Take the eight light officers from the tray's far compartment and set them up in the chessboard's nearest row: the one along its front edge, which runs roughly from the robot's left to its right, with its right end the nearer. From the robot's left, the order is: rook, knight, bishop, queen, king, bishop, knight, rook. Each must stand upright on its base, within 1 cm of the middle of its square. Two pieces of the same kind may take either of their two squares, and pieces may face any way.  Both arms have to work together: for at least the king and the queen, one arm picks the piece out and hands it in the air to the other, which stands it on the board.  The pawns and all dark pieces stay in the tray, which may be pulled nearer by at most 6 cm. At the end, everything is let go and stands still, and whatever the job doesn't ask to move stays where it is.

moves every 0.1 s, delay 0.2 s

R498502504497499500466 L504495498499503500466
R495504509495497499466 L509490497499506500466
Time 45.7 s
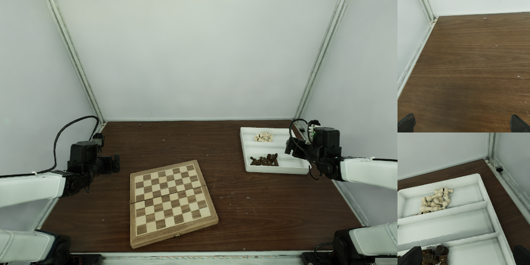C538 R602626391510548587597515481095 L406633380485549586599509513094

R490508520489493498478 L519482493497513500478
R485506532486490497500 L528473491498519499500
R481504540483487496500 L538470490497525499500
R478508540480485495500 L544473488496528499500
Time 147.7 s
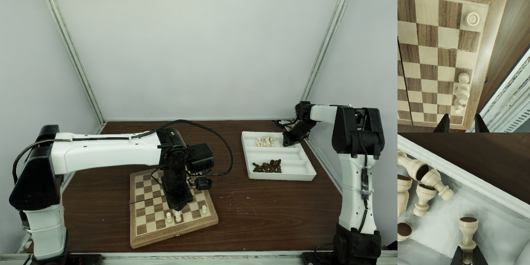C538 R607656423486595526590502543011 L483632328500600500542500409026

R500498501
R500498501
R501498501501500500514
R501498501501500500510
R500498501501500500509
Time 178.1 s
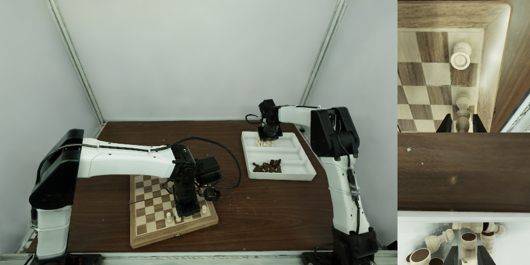C538 R586653431517590540598481500022 L490645330501600504529503404022

R502503503 L500483500
R501503501 L502480501
R501502501 L502480501
R501502500 L502479501
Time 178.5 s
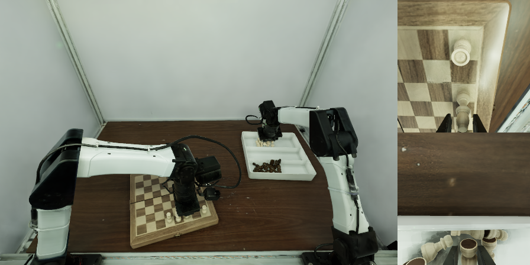C538 R587655432517590541598481500022 L489644329501600504529503404022

R501502500 L502478501
R501502500 L502478501
R501502500 L502480501
R501502500 L502481501
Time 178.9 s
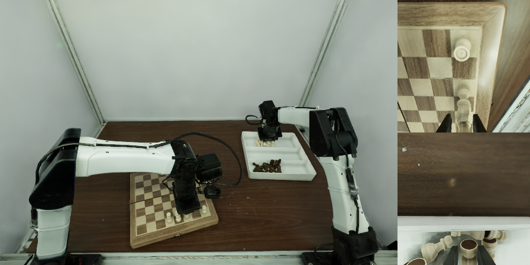C538 R586655432517590541598481500022 L489641330500600503529503404022

L502482501
L502483501
L502485501
L503486501
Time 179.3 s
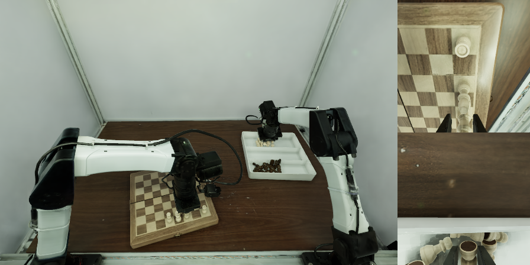C538 R587655432517590541598481500022 L489639330500600503529503404022

L503486501501500497500
L503487501501500497500
L502490501
L500493500
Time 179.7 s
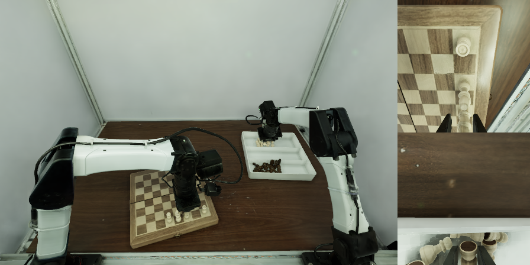C538 R587655432517590541598481500022 L490638330500600503529503404022

L501495500
L500498500
hold
hold
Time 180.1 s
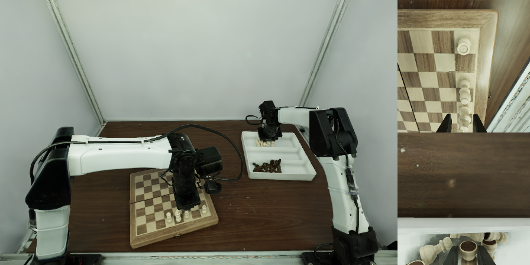C538 R587655432517590541598481500022 L490635330502600504529503404022

hold
R500501499500500499487
R500501499500500499487
R500501499500500499492
R500501499500500499494
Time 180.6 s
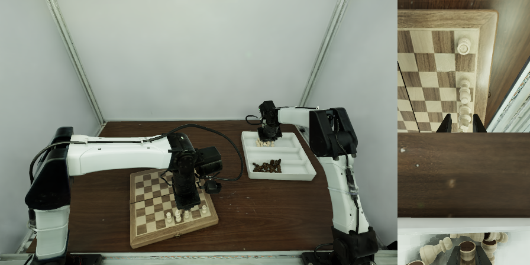C538 R587655432517590541598481500016 L490635330502600504529503404022

R500501499500500499494
R501500499500500499494
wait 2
R501499499
R501498499
R501493499
R501488498
R499481494
R498474491
R497465485
R495457480
R493455481
R492456485503501501490
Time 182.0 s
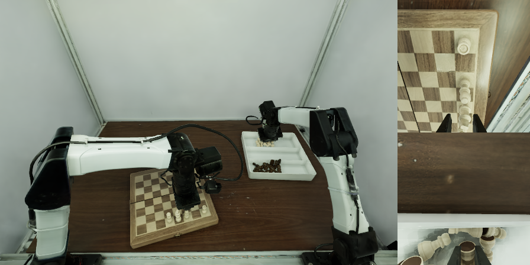C538 R587654430519590539598480501016 L490635330502600504529503404022

R494465490503501501490
R498475492502502501490
R499481493
R499482494
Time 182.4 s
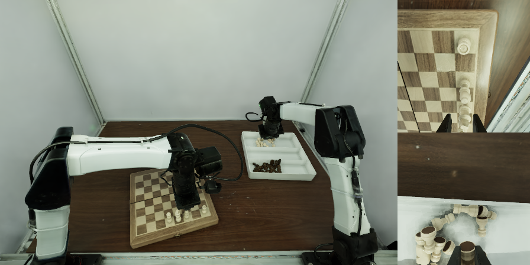C538 R585647427518590540598479502016 L490635330502600504529503404022

R499480496502502501490
R498480497503502501490
R498480498503501501490
R498483499503501501490
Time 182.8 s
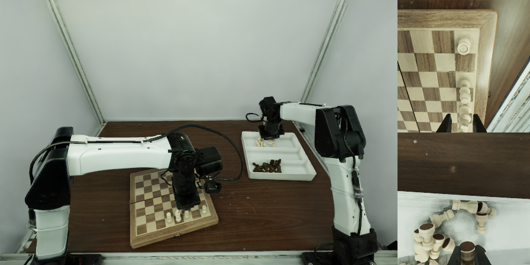C538 R586647426519590538598479501016 L490635330502600504529503404022

R499491499
hold
R500506499
R500507500
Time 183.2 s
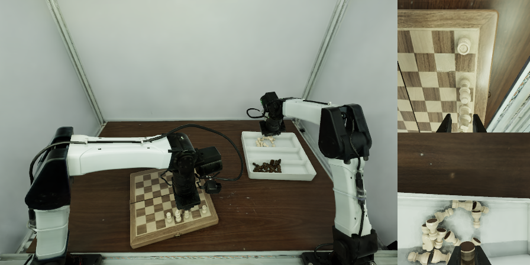C538 R585641426518589542598480499016 L490635330502600504529503404022

R500506500
R500506500
R500506500
R500506500
R500506500
R500506500
R500506500
R500506500
R500505500
R500505500
R500503501
hold
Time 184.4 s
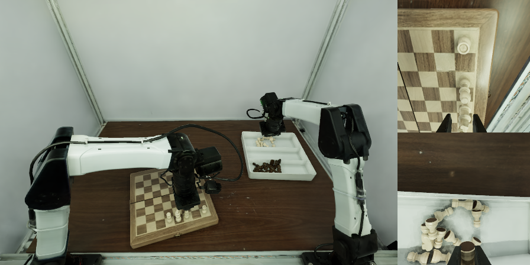C538 R585642426519589541598480499016 L490635330502600504529503404022

hold
R500498501
R500498501
R495496497499501503490 L503497502502500498513
R490493492498502505490 L506493505504499497513
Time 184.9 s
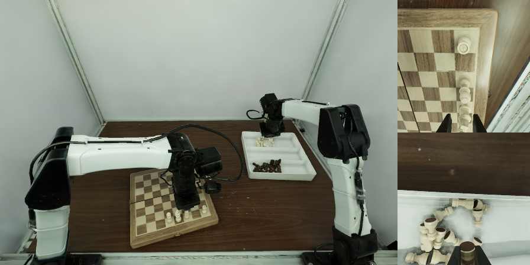C538 R585643425519590540598480500016 L490635330502600504529503404022

R480488482494505509490 L512485510509498494509
R470482474491507513490 L518478515514497490500
R470479475492507514490 L520475515514497489500
R468475473491508516490 L526471518516497486500
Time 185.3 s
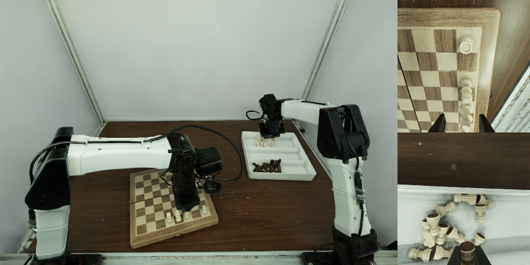C538 R583643423518591537598482498016 L490635330501600506529506405034

R468475468490510517490 L528470520518497484500
R470472468490510516490 L529472521518496484500
R466469466490510518490 L531472522519496483500
R464467464489510519490 L531473523520496483500
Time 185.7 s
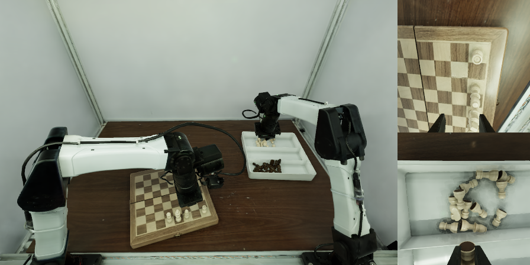C538 R575641416509596527599493492016 L493632334507598518531515406034

R467467466490510518490 L528477521519496484500
R466465465490511518490 L528478522519496484500
R464465463490511519490 L529477522520495483500
R467465465492510518490 L528476521518495483500
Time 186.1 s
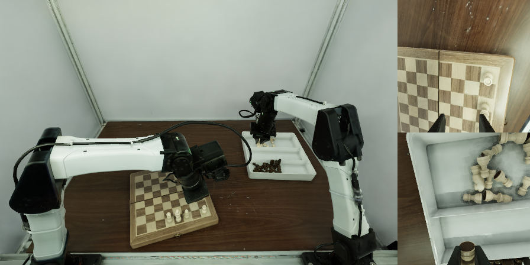C538 R566639408499599516599504483016 L499628338517593533534526409034

R465464464492511519490 L529474522519495482500
R464464463491512520490 L530472523520495481500
R468470464490511518490 L528472522519495482500
R467474460488510519490 L529471522520496482500
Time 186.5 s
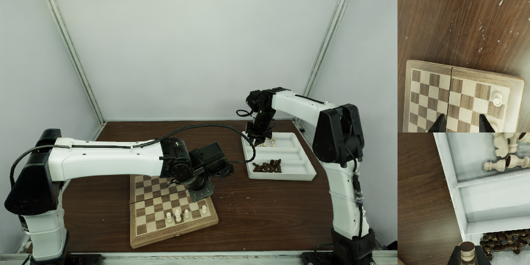C538 R557635400487599509595514474016 L504626342524586546538535414034

R465476458487511519490 L530470523521496481500
R469476461488510518490 L527471521520496483500
R465473462489510519490 L528472521521496482500
R463473464489511520490 L530473522522496482500
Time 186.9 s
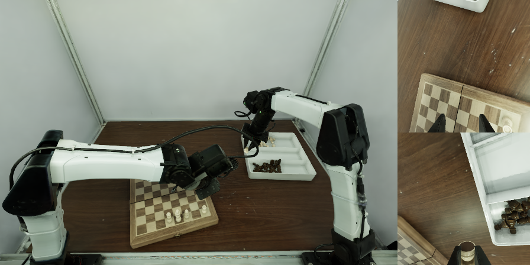C538 R549633391475597500590523463016 L509624347531575558545542421034

R466475467490510519490 L528477520520497483500
R467478471491509519490 L527482520519497484500
R471481475492508517490 L526488520517497485500
R474483478494507516490 L524493518515497487500
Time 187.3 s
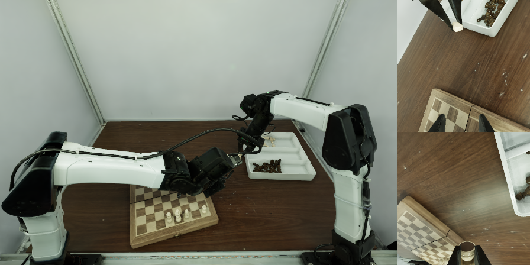C538 R540631382463593493583529452016 L514621352538562569551549429034

R477483482495506515490 L522497516513497489500
R482481487497504512490 L517495512510498491500
R485479491498503511490 L514495512508498492500
R488479493499502510490 L513495513507498493500
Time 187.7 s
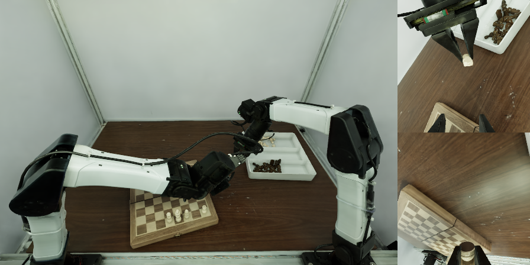C538 R535633376455589489577532444016 L519621355541551576556552435034

R490481491499502509490 L513498513506498494500
R490481490499501508490 L512501513506498495500
R490481490499501508490 L511500514505498496500
R491480491500500508490 L510498514505497495500
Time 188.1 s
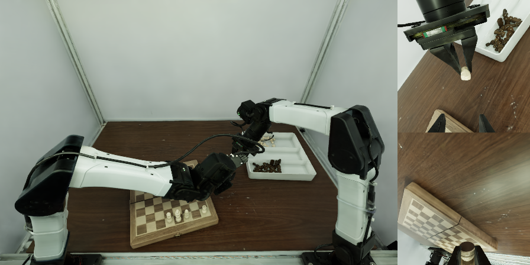C538 R533633376452587489574534442016 L521621356543547577557552436034

R493480492500500507490 L509497515504497495500
R495480492500500507490 L508494514504497495500
R494479493500499507490 L507492513504497495500
R495479493500499506490 L507490512504497494500
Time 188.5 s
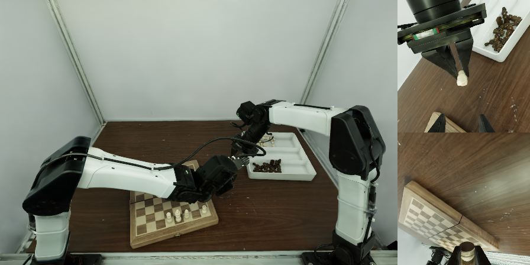C538 R532633375451586489573534441016 L522623357543546577556553437034

R495481494500499506490 L508489511504497494500
R497487495500500504490 L507489511504497494500
R499495496 L507490511504497495500
R500501497 L507490510503498495500
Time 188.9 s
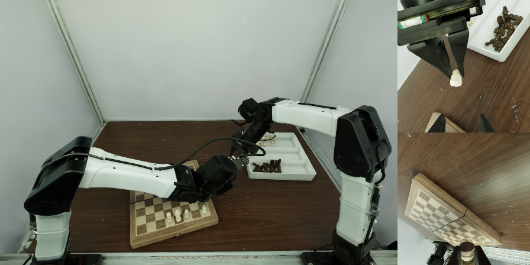C538 R531629374446584490571539442016 L523624358543546578556553437034

R501504498 L505490507502498496500
R501505499 L503492504502499497500
R502505499 L502495501
R502505499
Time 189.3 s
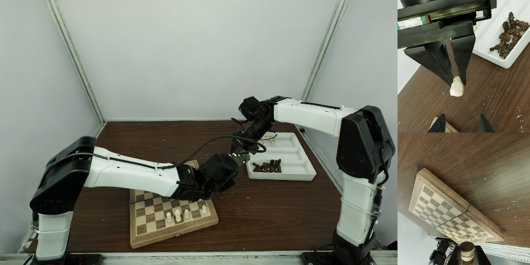C538 R530627374444583490570540442016 L524622360543542580560553440034

R501504499 L500501498
R501502501 L500502498
L500502498
L500502498
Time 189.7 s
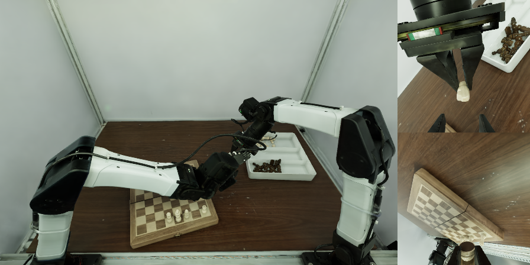C538 R530628373445583490571539441016 L524621361543541580561553441034

R500501501 L500502498
R500501502 L500502498
L500502498
R500501501 L500502499
R500501502 L500502499
R500501502 L500502499
L500502499
L499502499
L499502500
hold
L500502501499501500500
L501502502499502499500
L504503505499503498500
L506505508499504498500
L507506512500503497500
L508506514500502497500
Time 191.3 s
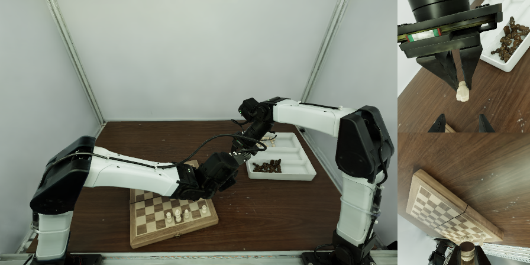C538 R530628373445583490571539441016 L525621361544541580560553440034

L508502511500502497500
L508498509500502496500
L509493509501501495500
L509492510501501495500
